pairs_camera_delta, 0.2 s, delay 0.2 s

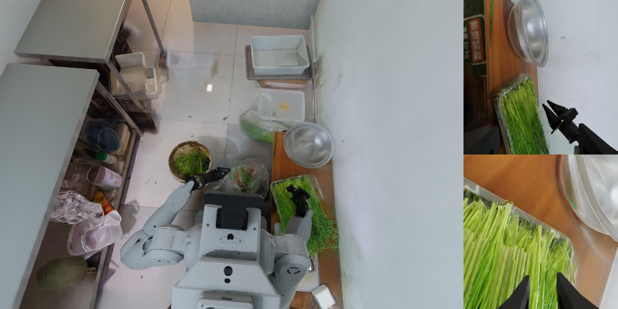R 413 213 1356, 12 -46 88, 70 -60 -40, 20. L -28 96 1242, 87 -28 41, 35 -23 -91, 59. Camera 1490, 1 -34 -94

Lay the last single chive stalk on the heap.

R: position x=-36 y=-37 z=+33 rotation rx=+2.8 ry=-9.5 rz=+8.5 grip=+1 | L: position x=+0 y=+0 z=+0 grip=+1
